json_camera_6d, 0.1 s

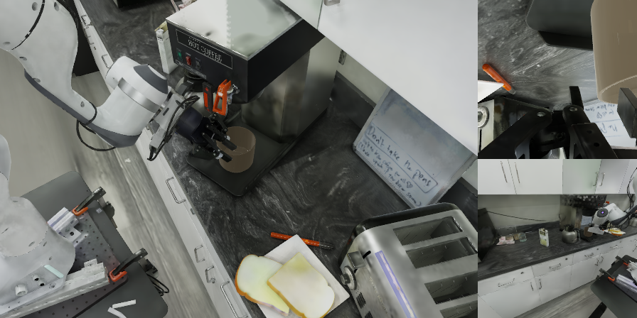R -26 -18 950, 76 55 36, 32 -78 53, 34. Camera 830, 0 -64 -77
{"arm": {"position": [-0.026, -0.018, 0.950], "rotation": [-0.572, 0.287, 0.769, 0.321, -0.784, 0.531], "gripper": 0.034}}

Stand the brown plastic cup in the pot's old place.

{"arm": {"position": [-0.022, -0.014, 0.956], "rotation": [-0.571, 0.286, 0.769, 0.321, -0.785, 0.530], "gripper": 0.035}}
